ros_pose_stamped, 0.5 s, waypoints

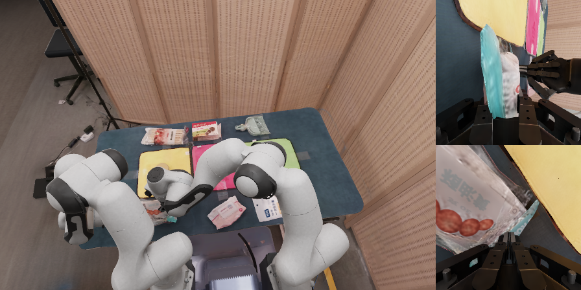R 311 270 24, 0 0 -100, 84 -54 0, 1. L 276 401 47, 20 -90 -39, 8 -38 92, 23. Camera -138 47 1182, 57 -2 -82, -5 -100 -1
right_pose: {position: {x: 0.3106, y: 0.2700, z: 0.0243}, orientation: {x: 0.877, y: 0.481, z: 0.000, w: 0.002}}
right_gripper: {position: 0.0014}
left_pose: {position: {x: 0.2762, y: 0.4007, z: 0.0472}, orientation: {x: 0.828, y: 0.090, z: 0.059, w: 0.550}}
left_gripper: {position: 0.0227}

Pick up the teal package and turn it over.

right_pose: {position: {x: 0.3102, y: 0.2665, z: 0.0748}, orientation: {x: 0.879, y: 0.476, z: -0.005, w: -0.003}}
right_gripper: {position: 0.0569}
left_pose: {position: {x: 0.2750, y: 0.3994, z: 0.0470}, orientation: {x: 0.828, y: 0.090, z: 0.058, w: 0.551}}
left_gripper: {position: 0.0000}
